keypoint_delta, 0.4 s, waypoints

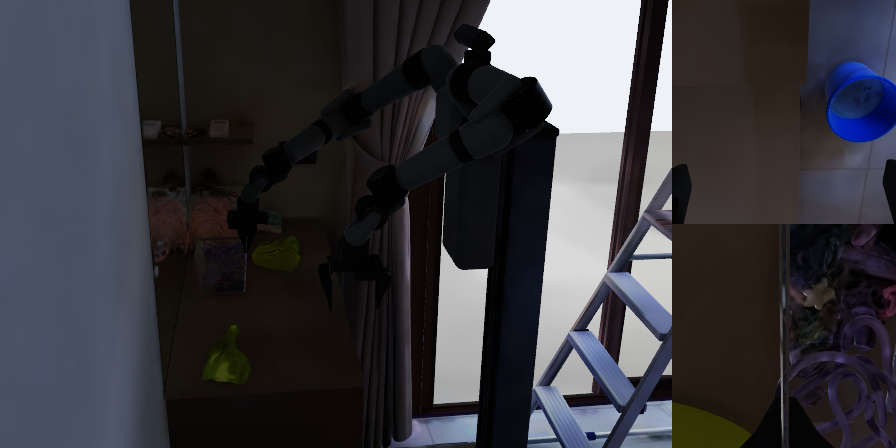R -231 746 1865, -8 100 0, -99 -8 -9, 3. L 35 674 1392, -2 100 -2, 99 2 12, 89. Camera 836, 0 34 94, 100 0 0

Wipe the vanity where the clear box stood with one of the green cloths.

R501488499521503503474498498 L500500500500500500500500500
